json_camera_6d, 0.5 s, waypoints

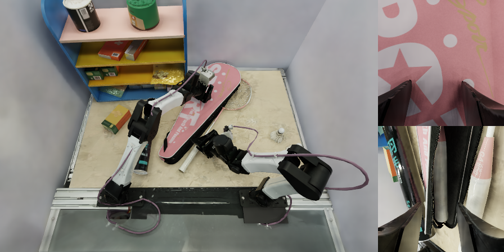R 38 80 960, -51 -36 78, 47 64 61, 41. L 89 -176 1130, 61 -24 75, 71 58 -40, 60. Camera 954, 0 -49 -87
{"right": {"position": [0.038, 0.080, 0.960], "rotation": [0.724, -0.672, 0.157, 0.467, 0.645, 0.605], "gripper": 0.041}, "left": {"position": [0.089, -0.176, 1.130], "rotation": [0.337, -0.782, -0.524, 0.713, 0.575, -0.401], "gripper": 0.060}}

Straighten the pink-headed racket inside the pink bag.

{"right": {"position": [0.034, 0.082, 0.967], "rotation": [0.744, -0.655, 0.134, 0.466, 0.652, 0.598], "gripper": 0.042}, "left": {"position": [0.082, -0.166, 1.133], "rotation": [0.365, -0.796, -0.484, 0.714, 0.572, -0.403], "gripper": 0.060}}
